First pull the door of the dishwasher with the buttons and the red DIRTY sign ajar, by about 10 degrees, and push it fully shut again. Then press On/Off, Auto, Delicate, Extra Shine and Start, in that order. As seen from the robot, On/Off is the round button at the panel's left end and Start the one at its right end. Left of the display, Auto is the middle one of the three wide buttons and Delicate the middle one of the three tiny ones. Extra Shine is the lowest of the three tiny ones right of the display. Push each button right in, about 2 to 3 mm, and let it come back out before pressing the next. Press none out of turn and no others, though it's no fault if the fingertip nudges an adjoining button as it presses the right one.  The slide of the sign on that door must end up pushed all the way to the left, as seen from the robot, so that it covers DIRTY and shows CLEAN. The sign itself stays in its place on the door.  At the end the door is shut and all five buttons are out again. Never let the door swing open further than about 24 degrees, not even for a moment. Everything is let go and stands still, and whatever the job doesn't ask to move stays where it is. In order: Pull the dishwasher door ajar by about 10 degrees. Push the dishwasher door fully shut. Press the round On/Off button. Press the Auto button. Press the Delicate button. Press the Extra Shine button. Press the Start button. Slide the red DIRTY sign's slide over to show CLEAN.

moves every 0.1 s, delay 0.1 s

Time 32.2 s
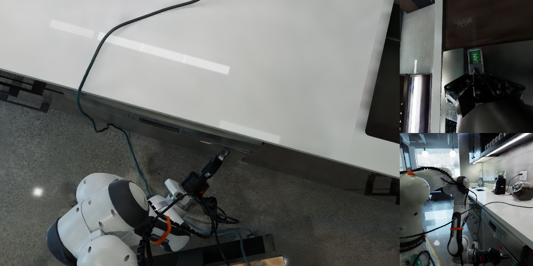C582 R524814283564478573504597525000e451712233

R474502520502499496500
R478502519502499496500
R480502518502499496500
R482501517501500496500e500507499
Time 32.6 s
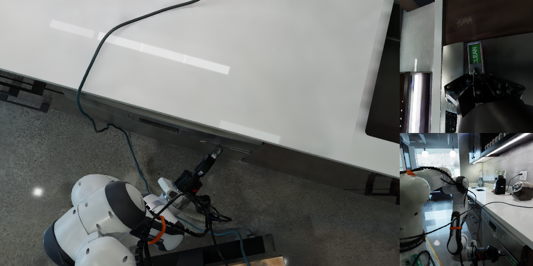C582 R519814284564478574504597525000e450712232

R483501516501500497500e500507500
R483501516501500497500
R484501515501500497500
R485501515501500497500
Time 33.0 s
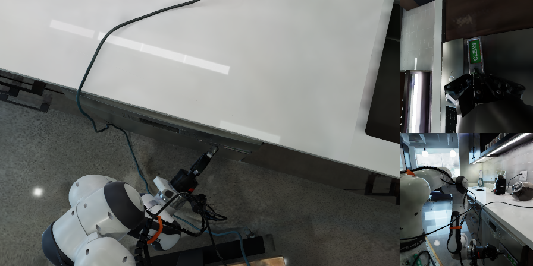C582 R515814285564478574504597525000e449712232

R486501514502500497500
R487500514502500497500
R488500514502500496500
R489499513502500496500
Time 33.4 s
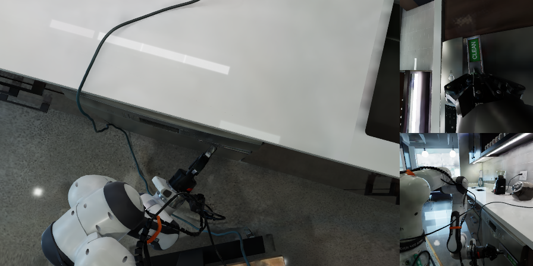C582 R514815285564478574504597525000e449712232

R490499513502500496500
R490499513502500496500
R490499513502500496500
R490499513502500496500
R490499498502500496500
R490498483502500496500
R490498480502500496500
R486494470502500496540
